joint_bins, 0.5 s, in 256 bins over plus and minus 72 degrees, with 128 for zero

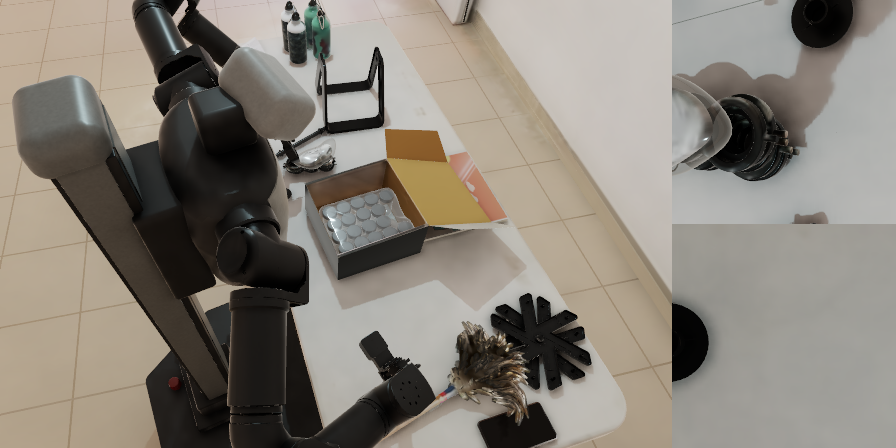R joints 46 -61 -11 -115 21 0 61, 188 -370 22, -4 24 -97, 98 17 0, 36. L joints -22 103 -62 -125 -85 -23 -18, 287 405 101, 33 -7 -94, 22 98 0, 88. Camera -65 -655 1242, 25 53 -81, 91 -42 0

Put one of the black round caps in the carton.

128 128 128 128 128 128 128 0 128 128 128 128 128 128 128 242
